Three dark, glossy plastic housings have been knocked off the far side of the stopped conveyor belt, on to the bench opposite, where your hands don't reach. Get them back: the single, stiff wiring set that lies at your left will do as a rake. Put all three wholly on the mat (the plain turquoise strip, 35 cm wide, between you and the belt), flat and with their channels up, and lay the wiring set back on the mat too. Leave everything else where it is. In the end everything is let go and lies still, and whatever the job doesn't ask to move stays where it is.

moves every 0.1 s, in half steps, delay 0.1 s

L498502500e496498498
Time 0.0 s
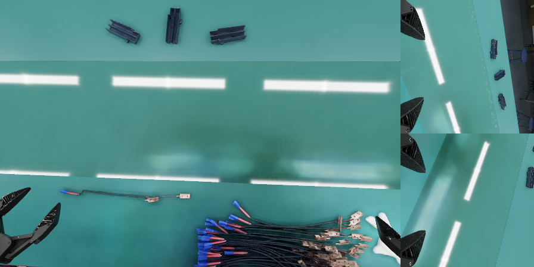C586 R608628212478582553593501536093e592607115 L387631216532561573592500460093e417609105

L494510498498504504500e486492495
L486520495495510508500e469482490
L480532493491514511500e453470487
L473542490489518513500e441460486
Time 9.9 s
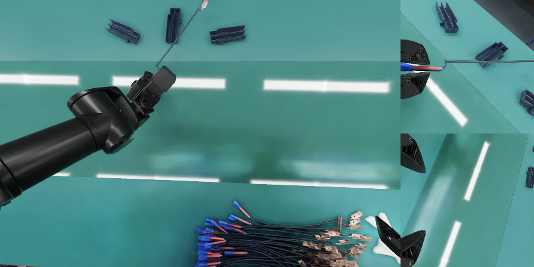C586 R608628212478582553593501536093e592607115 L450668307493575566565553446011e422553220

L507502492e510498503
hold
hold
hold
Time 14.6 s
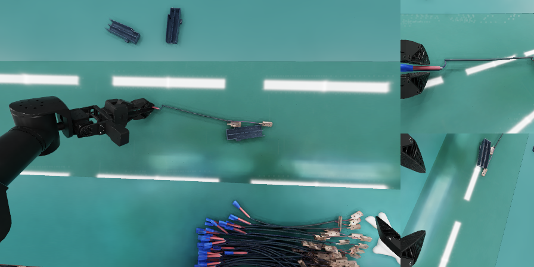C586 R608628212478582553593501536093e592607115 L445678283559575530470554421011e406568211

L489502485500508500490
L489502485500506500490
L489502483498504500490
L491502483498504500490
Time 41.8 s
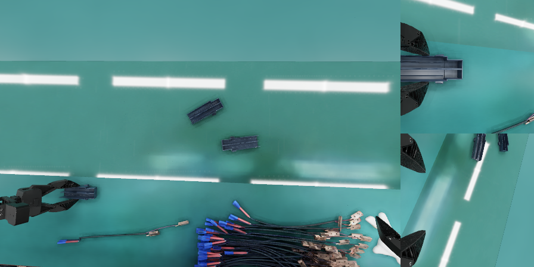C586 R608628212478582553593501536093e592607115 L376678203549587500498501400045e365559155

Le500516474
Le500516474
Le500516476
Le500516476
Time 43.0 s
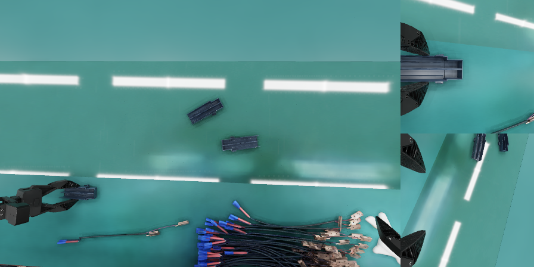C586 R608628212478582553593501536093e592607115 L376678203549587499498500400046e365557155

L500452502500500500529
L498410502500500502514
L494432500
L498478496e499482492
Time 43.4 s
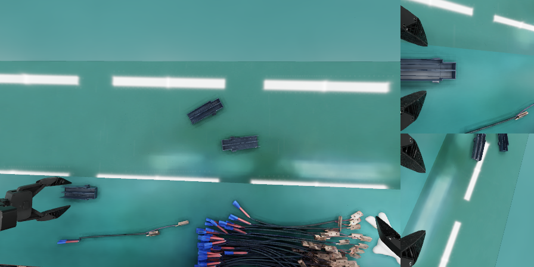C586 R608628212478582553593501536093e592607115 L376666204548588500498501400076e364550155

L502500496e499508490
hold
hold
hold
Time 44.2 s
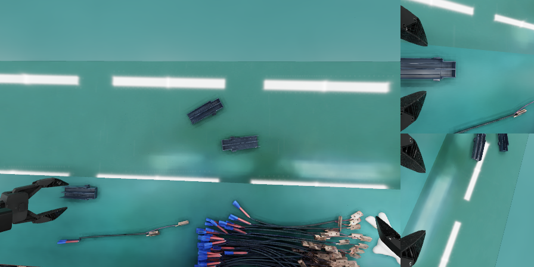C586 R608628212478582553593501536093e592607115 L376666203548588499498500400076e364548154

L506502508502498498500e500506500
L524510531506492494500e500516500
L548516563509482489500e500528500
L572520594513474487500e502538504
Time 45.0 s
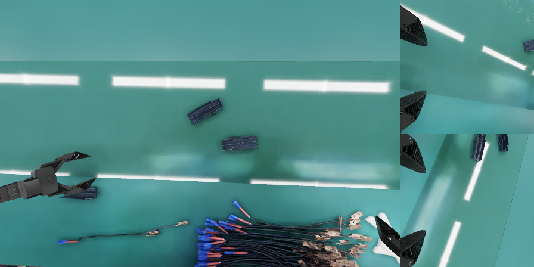C586 R608628212478582553593501536093e592607115 L402671235558577526530510405076e366560158

L671474631505478478500e522548559
L680462617501484480500e527538570
L680454595497492484500e531528576
L675450569494498492500e535516580
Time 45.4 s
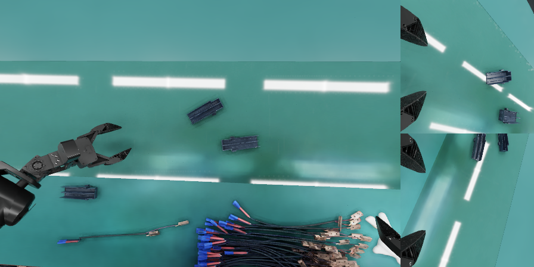C586 R608628212478582553593501536093e592607115 L435666258563569535544505410076e371568170

L659448546494504498500e535502580
L640448523494508502500e535490574
L611458507494510506500e532484564
L586466497497510508500e527482552
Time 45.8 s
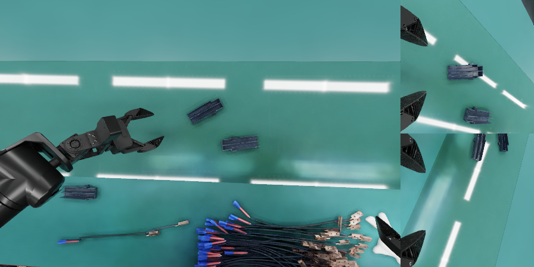C586 R608628212478582553593501536093e592607115 L463657264563572529541500409076e377568184

L558476494499508508500e520482539
L532486494500506506500e513488523
L510494499e505494510
hold
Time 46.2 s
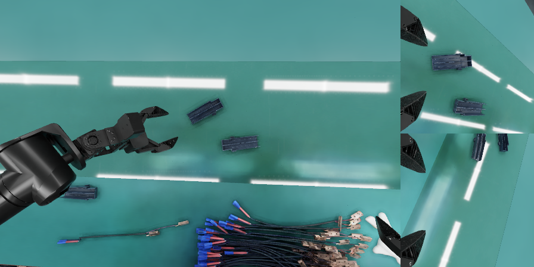C586 R608628212478582553593501536093e592607115 L471653263562574526538502407076e380566190

hold
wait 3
L513510511500498500500e513506513
L544534537500494498500e541526540
L586558561500490494500e574546563
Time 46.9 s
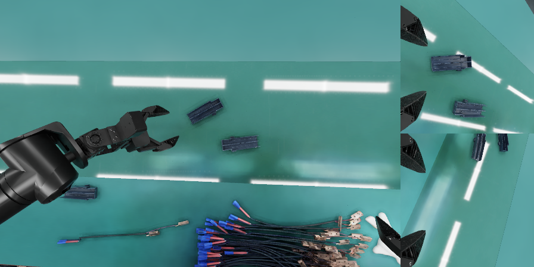C586 R608628212478582553593501536093e592607115 L474656267561574528540502408076e385569194

L612574565499488492500e599560570
L610570555502488494500e600556558
L576550531502492496500e572540535
L535524512e533518514
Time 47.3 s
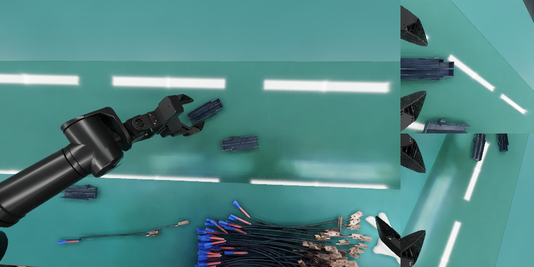C586 R608628212478582553593501536093e592607115 L494668278562571533547500412076e399577204

L504508504
hold
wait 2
L500520500e508510499
L496558498e520528497
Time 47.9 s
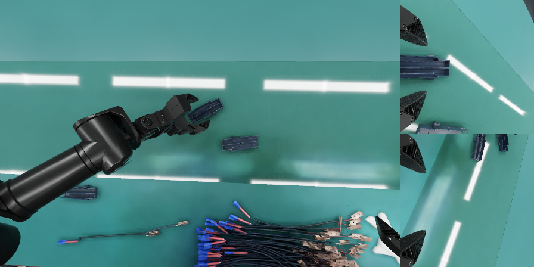C586 R608628212478582553593501536093e592607115 L494669279562570534547501412076e403579205

L495572490498502500500e524536496
L497546488e516522497
L500512498
L504498502
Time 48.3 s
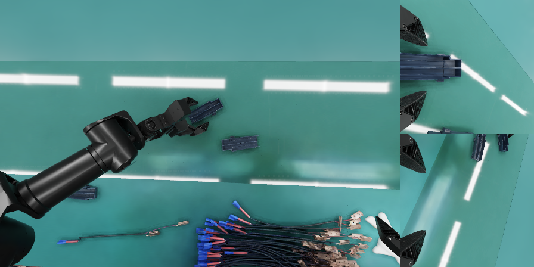C586 R608628212478582553593501536093e592607115 L494678278562571533547500412076e405583204

hold
hold
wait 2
L500498500500500500460
L500500500500500500460
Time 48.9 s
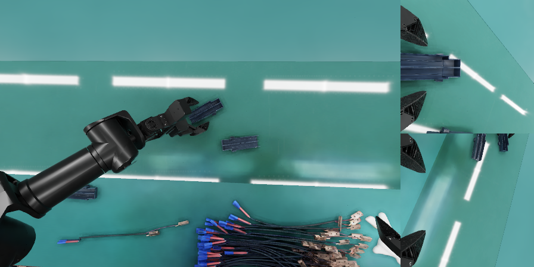C586 R608628212478582553593501536093e592607115 L494678278562571533547500412070e405583205

L500500500500500500460
L500500500500500500460
L500500500500500500460
L500500500500500500460
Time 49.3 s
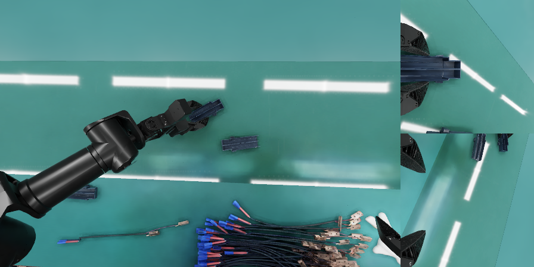C586 R608628212478582553593501536093e592607115 L494678278562571533547500412044e405583205

L500500500500500500460
L500456500
L500412500
L475394482502516500490
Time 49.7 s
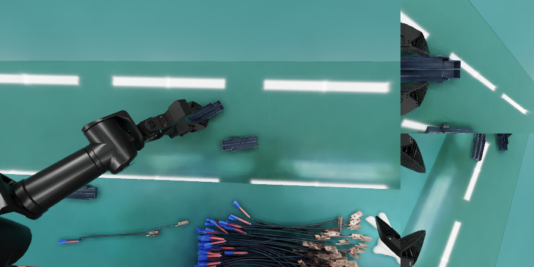C586 R608628212478582553593501536093e592607115 L494668276563571531544499410044e399577203

L447410451502532500490
L424430437500536502490
L426430435502536500490
L432424436502536500490
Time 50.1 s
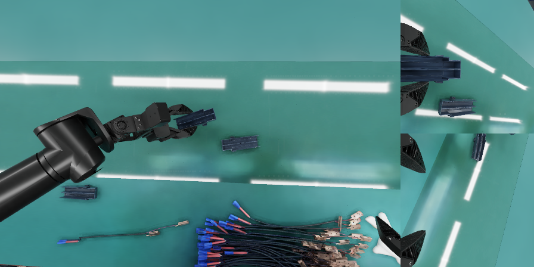C586 R608628212478582553593501536093e592607115 L483654265569571515522500402044e388568198

L430428436500536500490
L432426436502536500490
L430428436502536500490
L432426436500536500490
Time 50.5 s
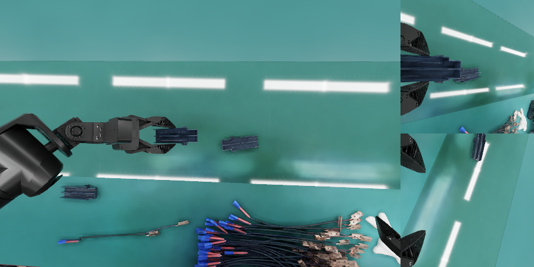C586 R608628212478582553593501536093e592607115 L470640250570571496494500400044e378560189

L432426438502536500490
L434426438502536500490
L434426436502536500490
L460454468502520500490
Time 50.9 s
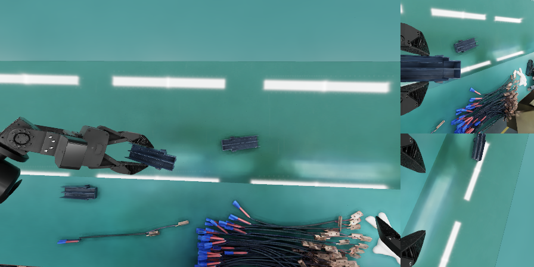C586 R608628212478582553593501536093e592607115 L456625236566571476467499406044e373555181

L486484497
hold
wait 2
L496508500e500504498
L484532505502498498490e498512494
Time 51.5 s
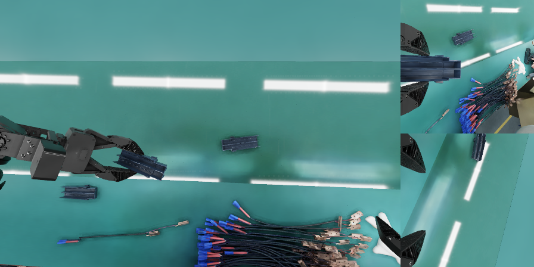C586 R608628212478582553593501536093e592607115 L454624236566571476465500406044e371555178

L466564504504494496490e497522488
L446598497504492498490e495530482
L427622481504492500490e495536478
L415636455e494540472
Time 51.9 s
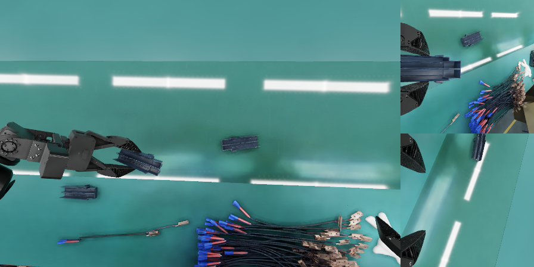C586 R608628212478582553593501536093e592607115 L443644234568571481468506406044e371561175

L403642428e494540468
L400636402496500502490e494536464
L398622380494502504490e494530462
L408600372492502504490e494522462
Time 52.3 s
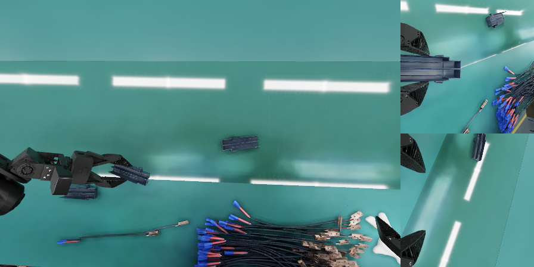C586 R608628212478582553593501536093e592607115 L427666218567571480466506406044e370567170

L422576375490504503490e494518466
L439550396492504503490e496512474
L462528436e497506484
L484510473e498502494
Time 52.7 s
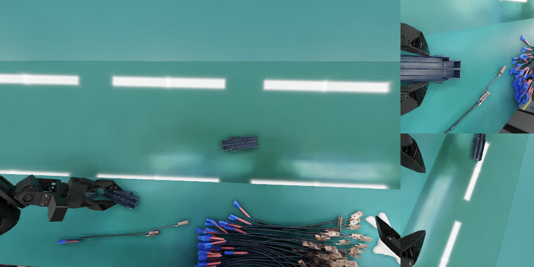C586 R608628212478582553593501536093e592607115 L414677198566571475463501407044e369570165

L497502492
hold
hold
hold
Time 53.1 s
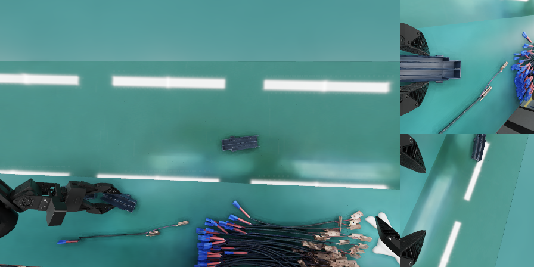C586 R608628212478582553593501536093e592607115 L414677197566571475464501407044e369569164

hold
L498500500498500500532
L498498500498500500532
L500454502500500500529
L502410500500500500514
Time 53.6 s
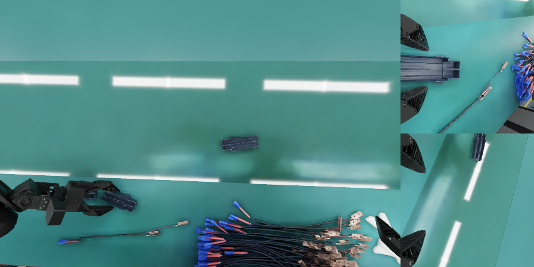C586 R608628212478582553593501536093e592607115 L414675196565571474463499407072e368567163

L498432506
L500476504
hold
hold
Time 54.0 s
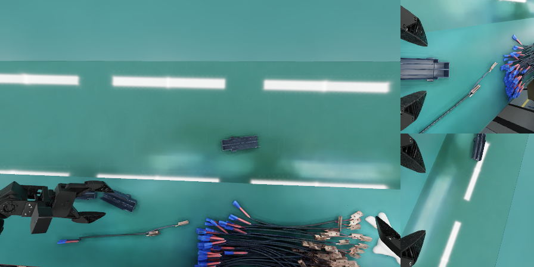C586 R608628212478582553593501536093e592607115 L414666197566571475464501407075e366562159

L511502511500498498500e502506506
L545506545501490492500e507518522
L598510592505482486500e517536543
L644510627507476482500e528548562
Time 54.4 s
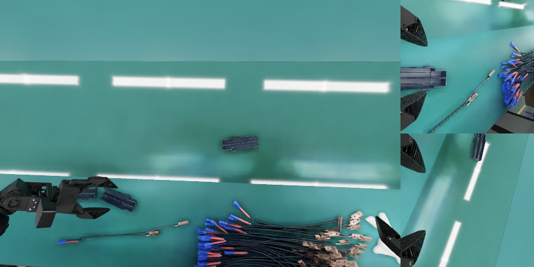C586 R608628212478582553593501536093e592607115 L423668207570568481471503404075e368565164

L682502649505472478500e541554582
L708496655500470476500e554554597
L726490646499470480500e571548608
L730488624495474486500e583536613
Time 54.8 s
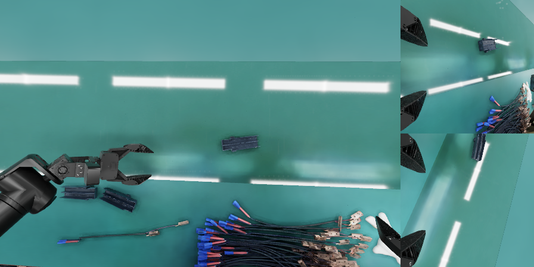C586 R608628212478582553593501536093e592607115 L461668239582557502497507400075e378574181

L730486592492480495500e597524614
L718492560490486503500e607510607
L700494525491494511500e612498599
L668500497491498517500e610486585
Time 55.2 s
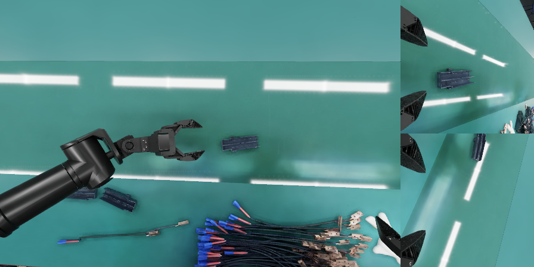C586 R608628212478582553593501536093e592607115 L508667254579561510512500401075e400577203

L637504479495502518500e600480568
L602508471497504520500e587478551
L568508472499504518500e566482536
L541502481501504510500e541486519
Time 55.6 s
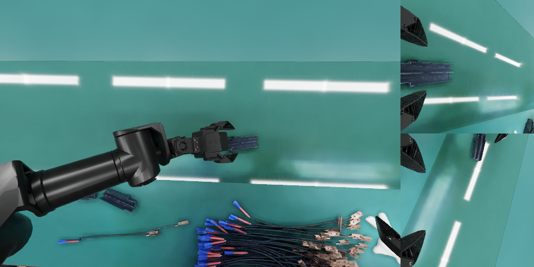C586 R608628212478582553593501536093e592607115 L525668250571570508511500401075e413575212

L515502491e517494509
L502504498
hold
hold
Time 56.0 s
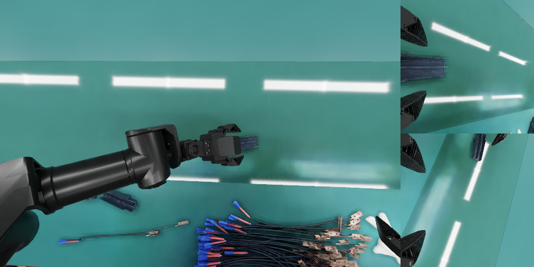C586 R608628212478582553593501536093e592607115 L527669249570571507510500401075e417574214

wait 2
L498520498e506510498
L492556497500498500500e511532491
L489570491e511540487
L493546488e507526492
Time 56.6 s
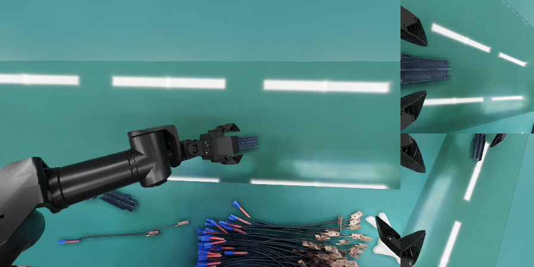C586 R608628212478582553593501536093e592607115 L526677249570571508511500401075e418576213

L500512494
L504498498
L504498498
L502498498
L502498498
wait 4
L500500500500498500460
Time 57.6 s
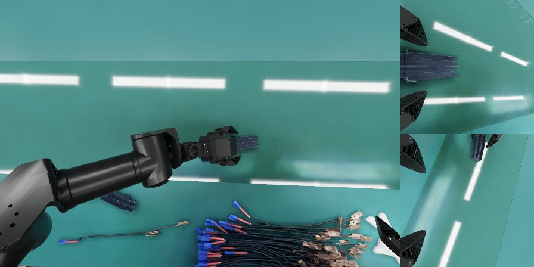C586 R608628212478582553593501536093e592607115 L526678248570571508511500401075e419579213

L500500500500498500460
L498500502500500502460
L498502502500500502460
L498500502500500502460
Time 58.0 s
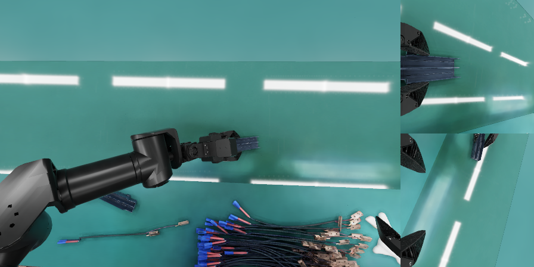C586 R608628212478582553593501536093e592607115 L526678248570571508511500401045e419579213

L500500500500500500460
L500500500500500500460
L500456500
L500412500
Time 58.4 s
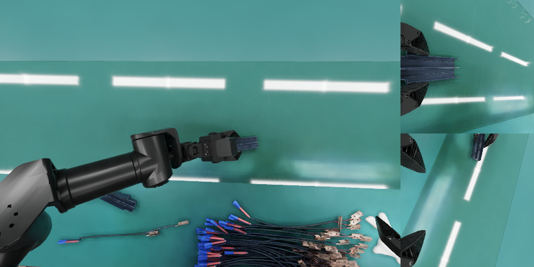C586 R608628212478582553593501536093e592607115 L525677247569572507511499401045e416576213

L475396484502514498490
L445410457502528498490
L422426443500532500490
L424424443502532500490
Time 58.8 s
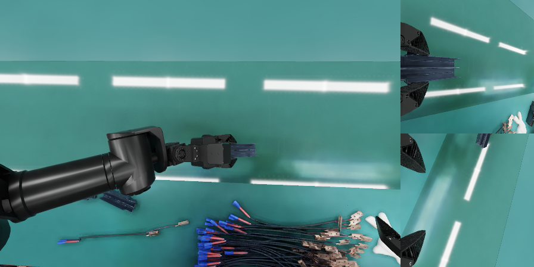C586 R608628212478582553593501536093e592607115 L516659240570571496496499400045e406565212

L428422444502532498490
L428424442500532498490
L456454467500518500490
L486482493
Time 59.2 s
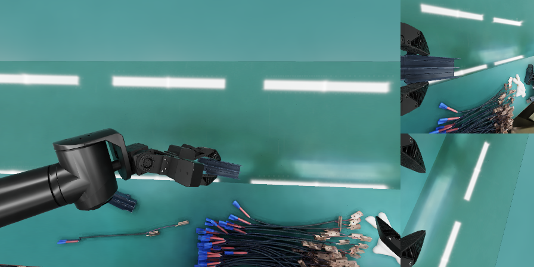C586 R608628212478582553593501536093e592607115 L503646230568571483476500403045e395556207

L500496498
hold
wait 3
L488510499e492504495
L454540497504500500490e477512479
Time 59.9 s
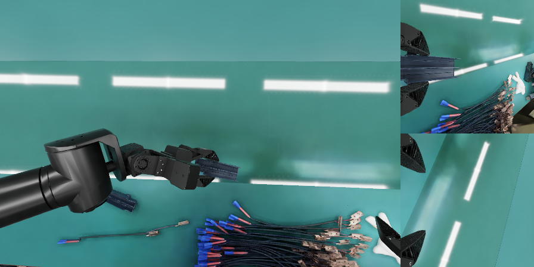C586 R608628212478582553593501536093e592607115 L503645230568571483475500403045e392555204

L409578486508500499490e457520461
L367610456506502502490e442526442
L344620414500506504490e437530430
L342614374494510504490e439526422
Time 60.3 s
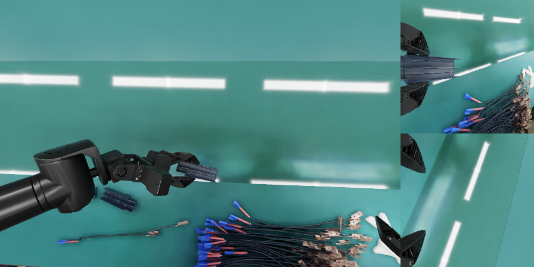C586 R608628212478582553593501536093e592607115 L480663222568572484471506404045e383559196

L358594351490512503490e447520425
L387568357488510501490e460514436
L430538400490506501490e475508457
L471514458e491504483
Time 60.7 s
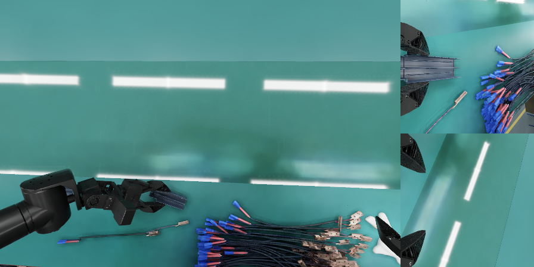C586 R608628212478582553593501536093e592607115 L458677196565571475464500407045e375562184

L496502492
hold
hold
hold
L502498500500500498532
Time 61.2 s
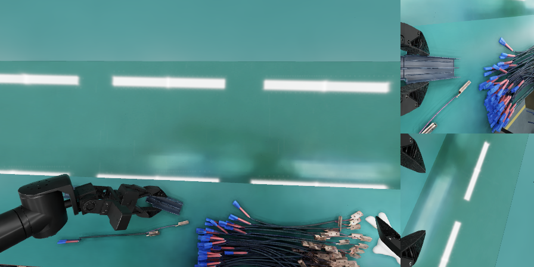C586 R608628212478582553593501536093e592607115 L457677195565571474464500407045e374562182

L502498500500500498532
L500468500500500500528
L500438498500500500514
L481416513
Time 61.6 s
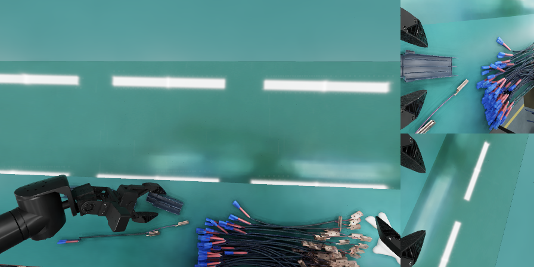C586 R608628212478582553593501536093e592607115 L457672194565571474463499407075e372560177

L459410521
L446410529
L448408529
L448408533
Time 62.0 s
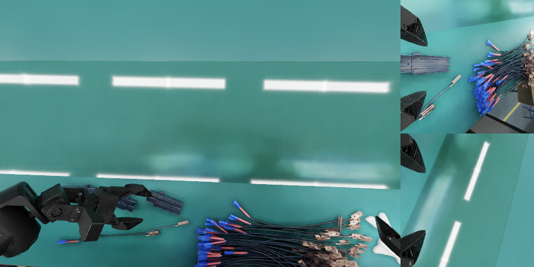C586 R608628212478582553593501536093e592607115 L447654197565571472463498407076e366556161

L450408535
L471444524
L491480515
hold
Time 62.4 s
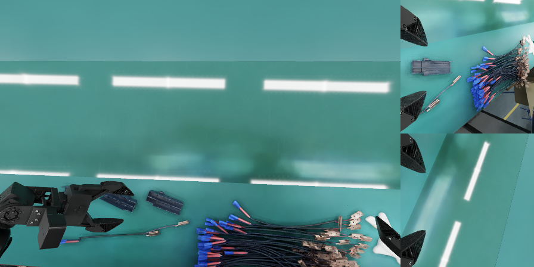C586 R608628212478582553593501536093e592607115 L441643201566571474464500407076e364558150

hold
hold
hold
hold
